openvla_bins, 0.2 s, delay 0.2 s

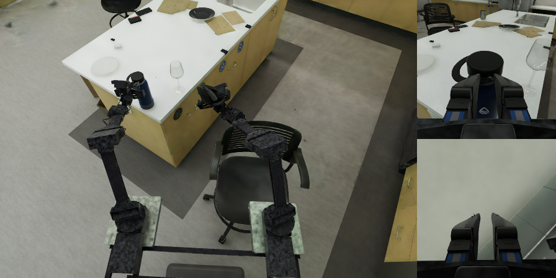R -27 -198 849, -52 -42 -74, -85 24 46, 18. L -396 -303 1192, 9 -79 61, 100 6 -6, 22. Camera 1112, 0 -51 -86

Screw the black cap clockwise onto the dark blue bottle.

128 128 128 128 128 128 65 125 127 129 127 141 150 77
